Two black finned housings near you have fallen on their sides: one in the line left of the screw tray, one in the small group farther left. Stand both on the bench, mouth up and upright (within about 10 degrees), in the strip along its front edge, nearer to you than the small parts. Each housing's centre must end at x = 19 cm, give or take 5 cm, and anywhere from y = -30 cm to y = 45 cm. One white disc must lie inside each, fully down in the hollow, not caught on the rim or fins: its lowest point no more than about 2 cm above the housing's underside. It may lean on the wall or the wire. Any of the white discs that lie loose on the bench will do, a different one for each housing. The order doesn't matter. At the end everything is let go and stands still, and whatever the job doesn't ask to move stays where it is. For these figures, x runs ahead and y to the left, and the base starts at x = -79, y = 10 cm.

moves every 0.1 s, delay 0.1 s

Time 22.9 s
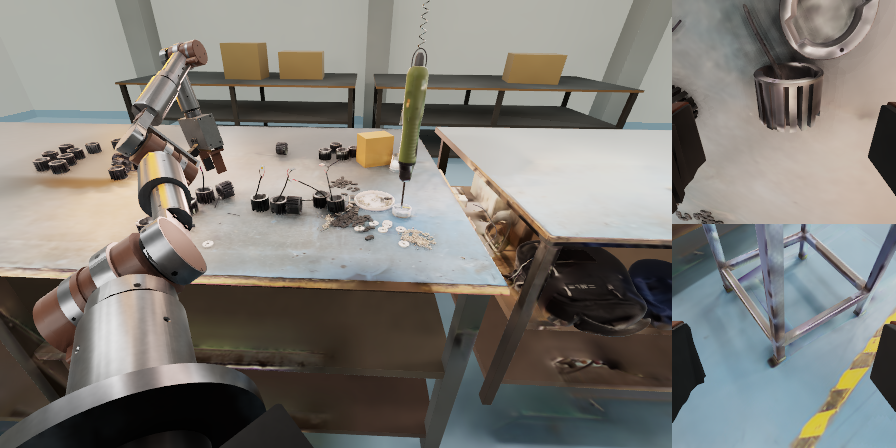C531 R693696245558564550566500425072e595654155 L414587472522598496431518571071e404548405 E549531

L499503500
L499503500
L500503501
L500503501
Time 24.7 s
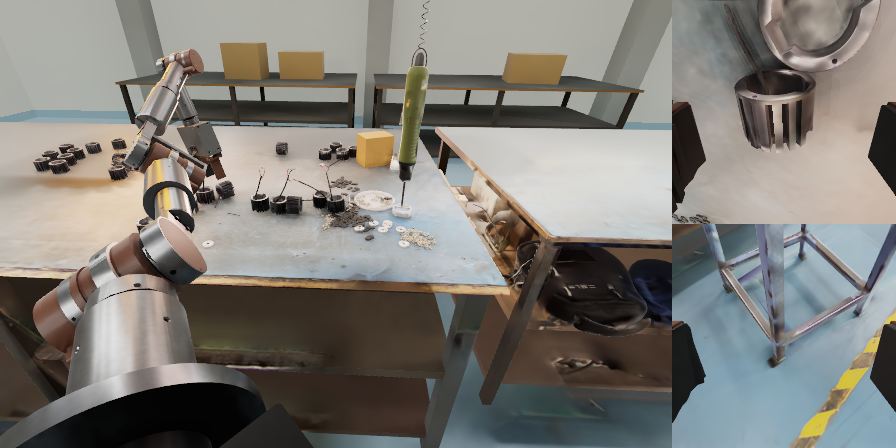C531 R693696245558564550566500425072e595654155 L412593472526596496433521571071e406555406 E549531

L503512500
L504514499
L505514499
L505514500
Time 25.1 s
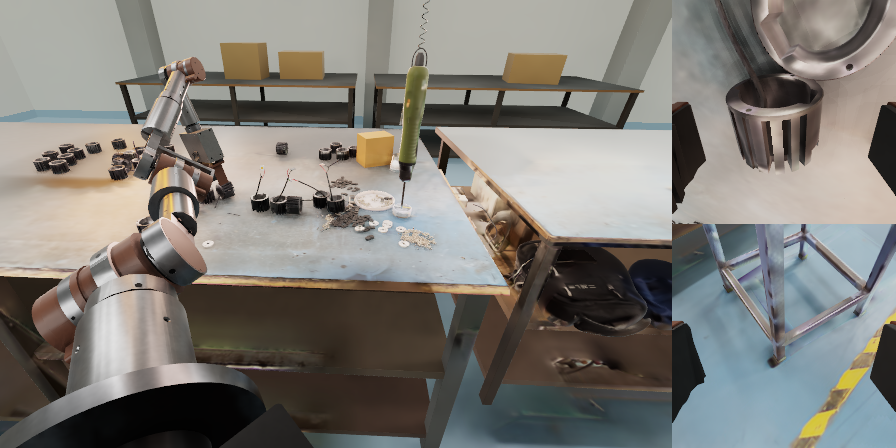C531 R693696245558564550566500425072e595654155 L414598472526596496433521571071e407561407 E549531

L504514500
L503512499
L502508499
L502506500
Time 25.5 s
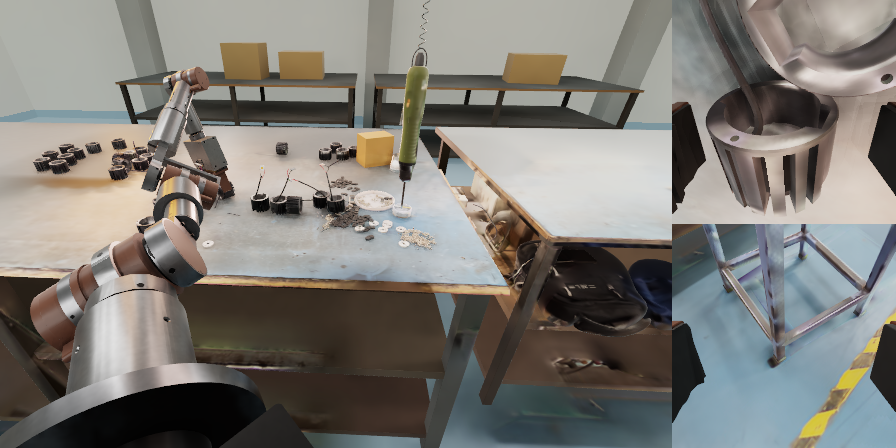C531 R693696245558564550566500425072e595654155 L415603472526596496433521571071e408567408 E549531

L501503500500499500495
L500501500500499500495
L500500500500500500490
L500500500500500500490
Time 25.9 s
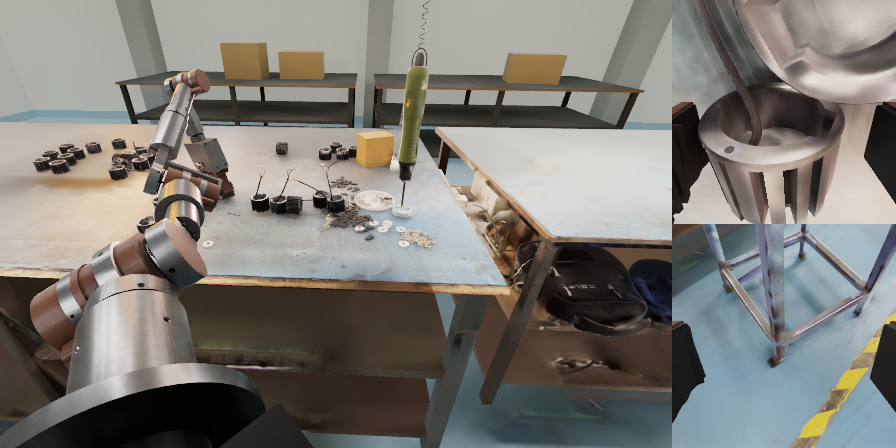C531 R693696245558564550566500425072e595654155 L415603472526596497433521571060e409568408 E549531

L500500500500500500490
L500500500500500500490
L500500500500500500490
L500500500500500500490
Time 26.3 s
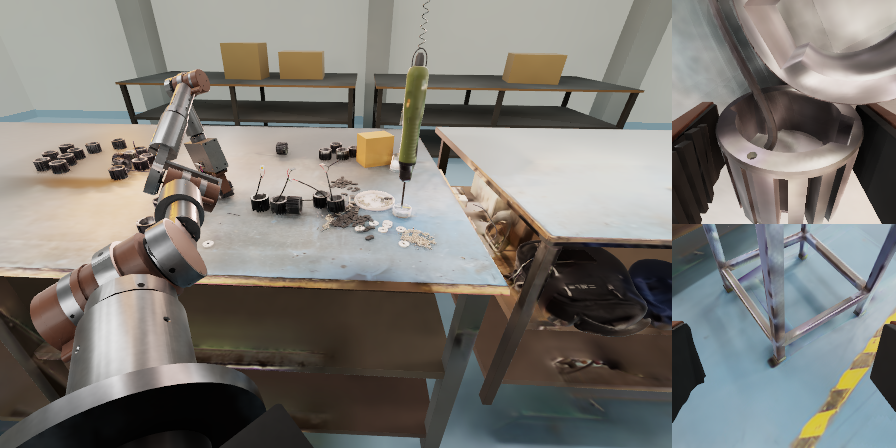C531 R693696245558564550566500425072e595654155 L415603472526596497433521571051e409568408 E549531

L500500500500500500490
L500500500500500500495
L500500500500500500495
L499495500500500500495
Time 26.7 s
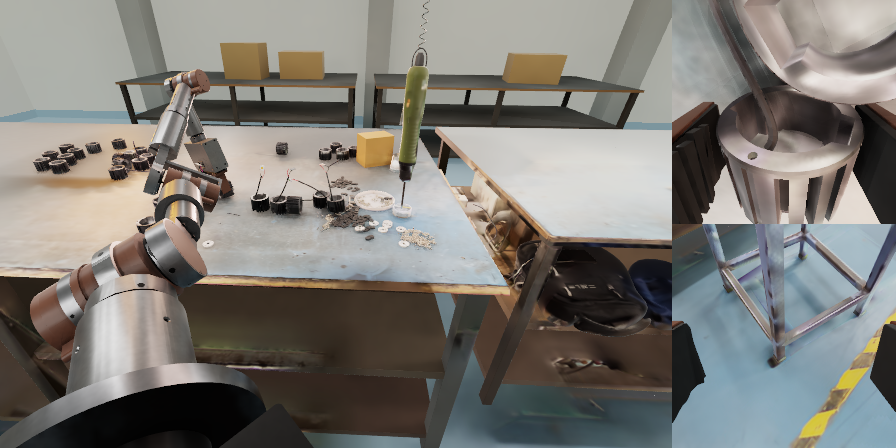C531 R693696245558564550566500425072e595654155 L415603472526596497433521571051e408567407 E549531

L497489501500500500505
L496487501
L495485500
L496486500
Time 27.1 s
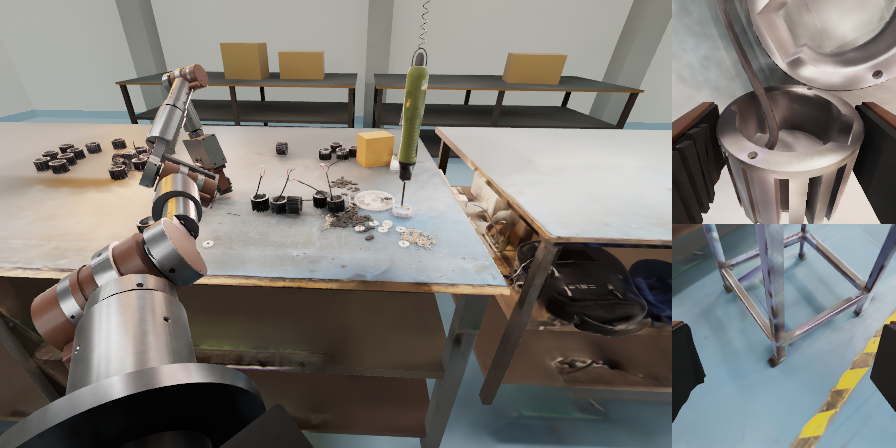C531 R693696245558564550566500425072e595654155 L414599472526596496433521571051e407562407 E549531

L496486501
L496488501
L497493500
hold
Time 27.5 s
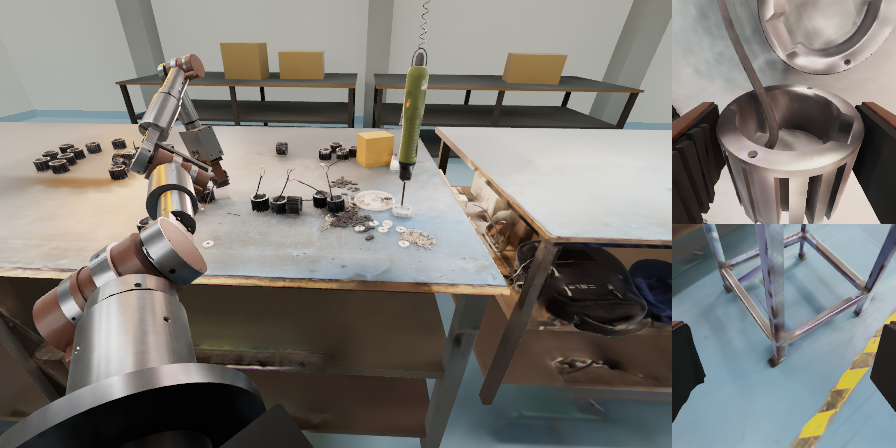C531 R693696245558564550566500425072e595654155 L413594472526596496433521571051e406557407 E549531

hold
hold
L510488500502505494500e498494499
L527465499508513485500e494486496
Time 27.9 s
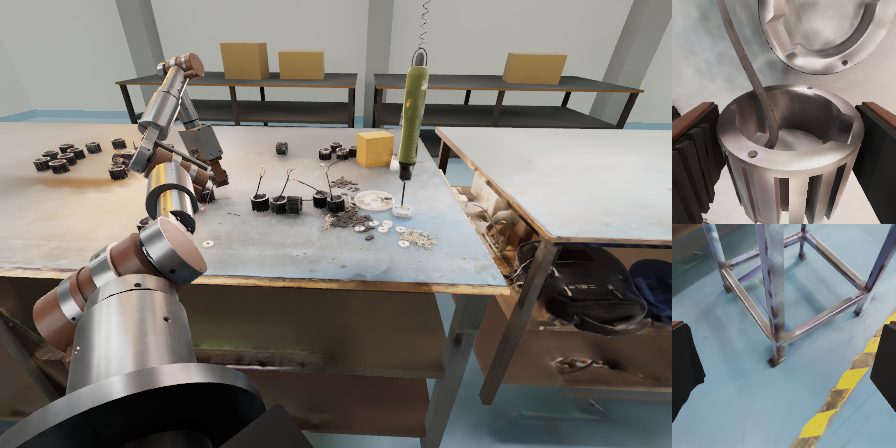C531 R693696245558564550566500425072e595654155 L415593472529596496436523573051e405555406 E549531

L529458497510513483500e492487495
L512478498505506492500e496494498
L501496500
hold
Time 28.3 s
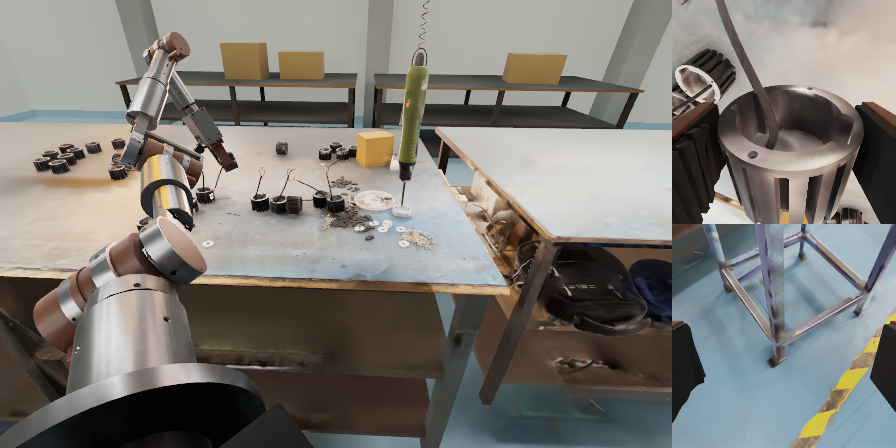C531 R693696245558564550566500425072e595654155 L422581472543590501448524582051e404551405 E549531

hold
hold
L501497499500501501500e499497499
L502489496500502504500e498491498
L504479490501503507500e496484496
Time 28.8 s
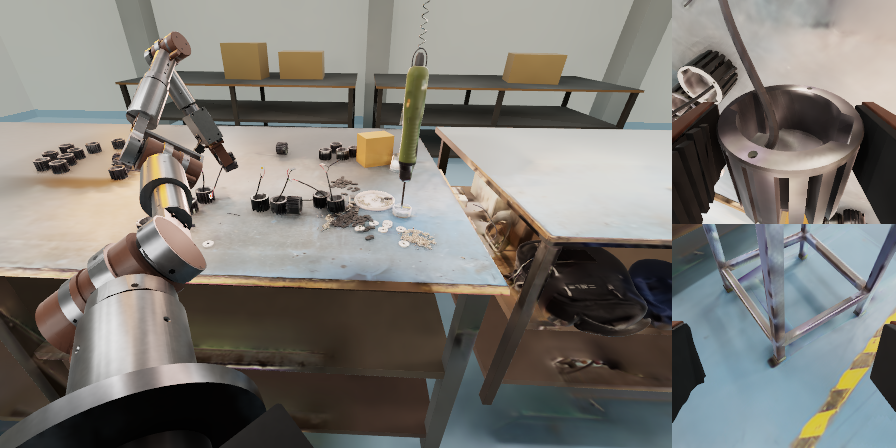C531 R693696245558564550566500425072e595654155 L422580471541591499449524583051e403549405 E549531

L510471485501505510500e497477494
L518469479499508514500e501467493
L527471471497510518500e506461493
L535478463494512521500e514459494
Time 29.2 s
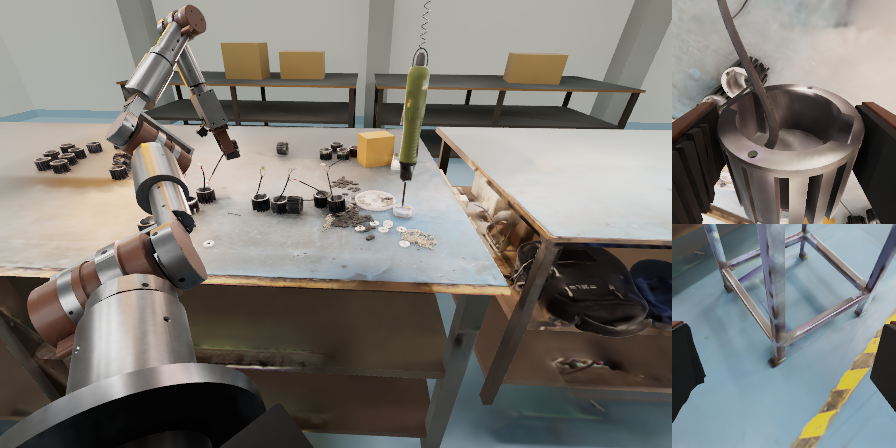C531 R693696245558564550566500425072e595654155 L430567462524597495455516588051e405537402 E549531

L541487456491513524500e525458495
L543498449487514526500e534460497
L541508444484514527500e542464498
L536516442483512528500e546470499
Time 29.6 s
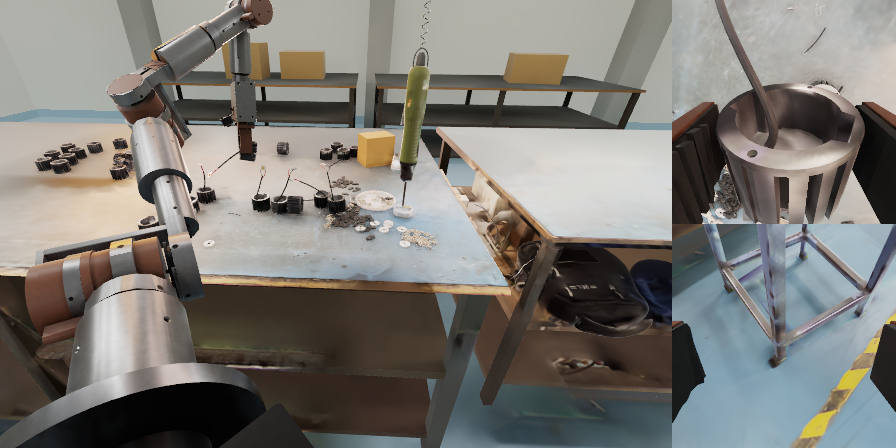C531 R693696245558564550566500425072e595654154 L449565441486596476468519593051e417522401 E549531

L528519442482510527500e548478499
L519518446483508525500e546485500
L513515454486506521500e540491500
L508511466489504516500e532496500
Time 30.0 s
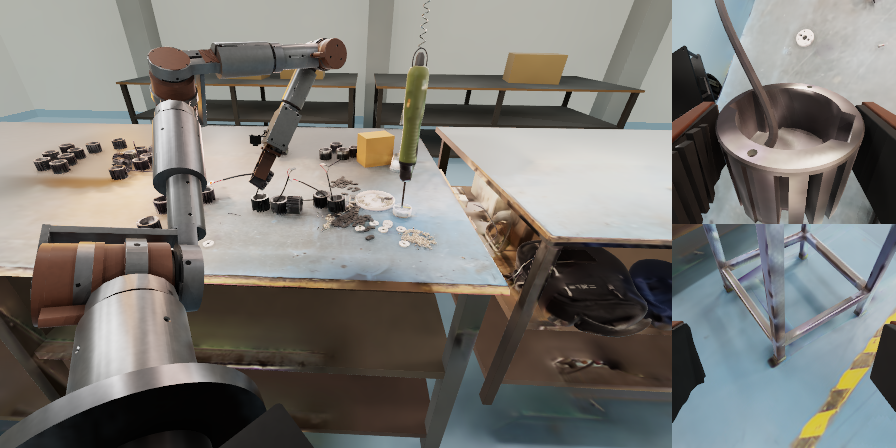C531 R693696245558564550566500425072e595654154 L458573418451576458471531591051e433514401 E549531

L503506480493502510500e520499500
L501502493498501504500e508500500
hold
hold
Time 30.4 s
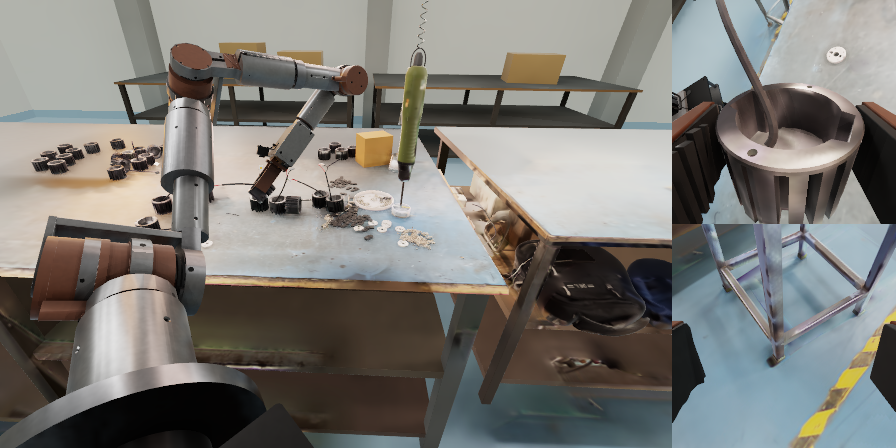C531 R693696245558564550566500425072e595654155 L459574413443569455470534589051e441513401 E549531

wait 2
L501503498499499503500e508499500
L504510492497496511500e529497498
L506519485495492520500e556498495
L508527481496490526500e577504491
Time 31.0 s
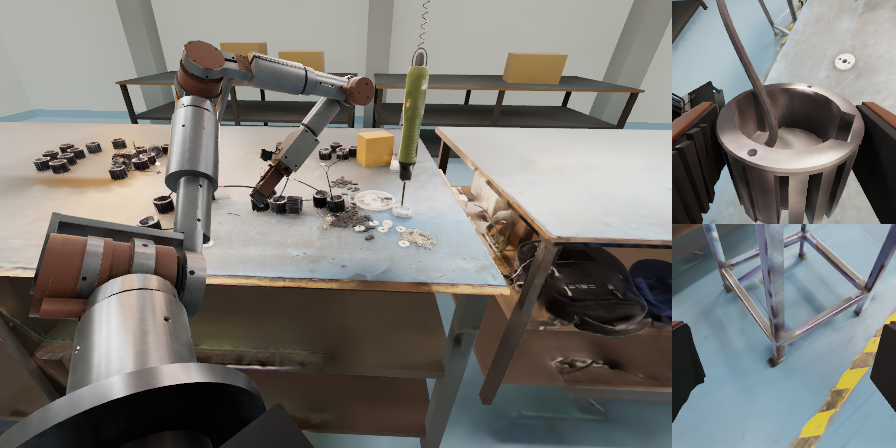C531 R693696246558564550566500425072e595654155 L460580408435554447456531584051e458515398 E549531

L508533479498489529500e589516487
L507536480502489529500e591530483
L505535484505491526500e581538481
L502529489506494520500e562538482
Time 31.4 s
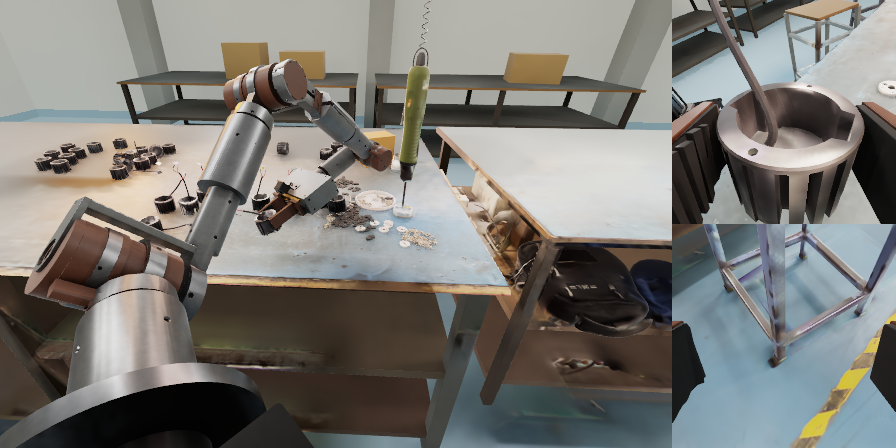C531 R693696245558564550566500425072e595654154 L464594401428530438437507577051e486523394 E549531

L501519494504498512500e538527487
L501507497501500505500e514511495
hold
hold
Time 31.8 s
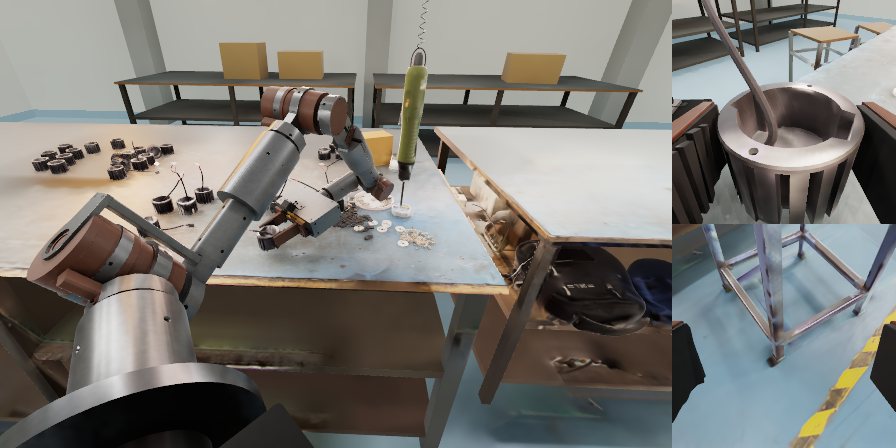C531 R693696245558564550566500425072e595654154 L463597399426526437435501576051e497530391 E549531

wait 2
L499506501
L498512503501499500500
L498514503
L499509501e513510494
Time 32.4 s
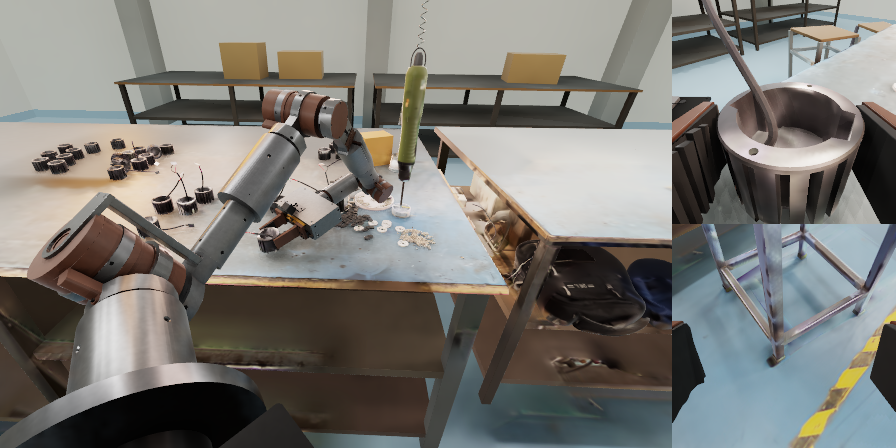C531 R693696245558564550566500425072e595654154 L463601400427526437435500576051e498532391 E549531

L499505500e514508492
L500502500501500500517
L500501500500500500517
L500500500500500500507
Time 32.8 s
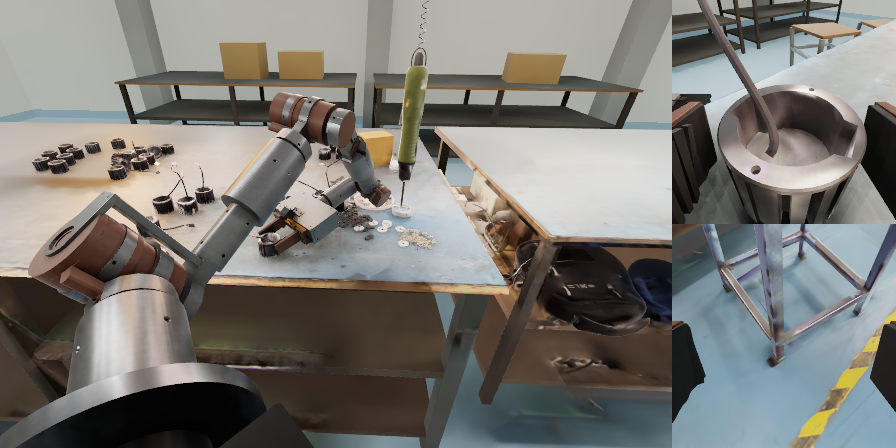C531 R693696245558564550566500425072e595654154 L463602400427527437435500576067e500534390 E549531

hold
hold
hold
L504498504
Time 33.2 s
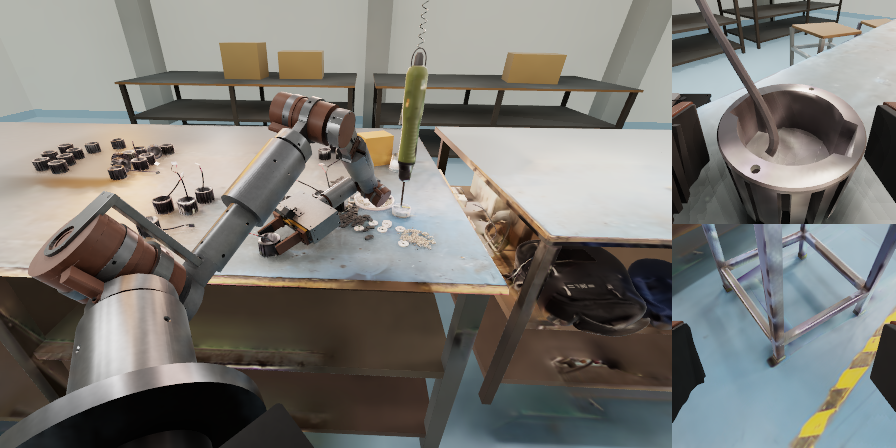C531 R693696245558564550566500425072e595654154 L463602401427527437435500576067e500535390 E549531

L508496507
L510495508
L510496509
L509496508
